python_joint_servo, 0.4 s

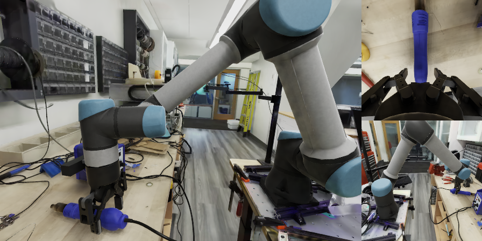R joints -173 -58 99 -126 -88 20, 579 214 34, -8 2 -100, -22 -98 0, 76. Camera 394 575 375, 4 -98 -20, -100 -5 6
arm.servo_j([-3.020, -1.017, 1.727, -2.200, -1.540, 0.341])
arm.gripper.move(0.076)

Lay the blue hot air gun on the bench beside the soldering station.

arm.servo_j([-3.020, -1.061, 1.697, -2.125, -1.540, 0.341])
arm.gripper.move(0.085)
